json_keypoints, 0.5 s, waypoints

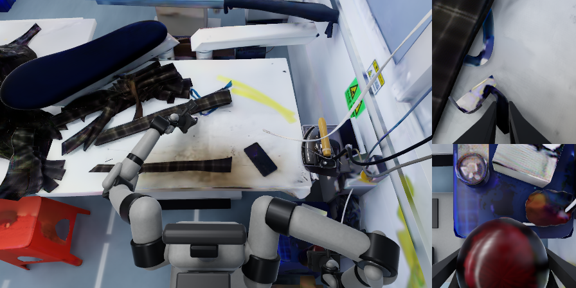R 32 -433 -84, 46 1 -89, 0 -100 -1, 69. L 590 89 39, 44 -55 -71, -79 -62 0, 12. Camera -109 -29 1057, 49 1 -87, 1 -100 0
{"right": {"points": [-22.8, -433.6, 22.6, 31.8, -388.6, -84.0, 32.1, -477.1, -84.4]}, "left": {"points": [537.8, 155.5, 123.8, 577.6, 79.4, 38.5, 602.6, 99.0, 38.6]}}

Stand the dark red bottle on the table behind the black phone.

{"right": {"points": [13.0, -429.7, 144.7, 67.8, -406.3, 37.9, 67.1, -454.1, 37.8]}, "left": {"points": [464.3, 268.4, 129.8, 509.9, 196.6, 44.5, 525.5, 209.1, 44.7]}}
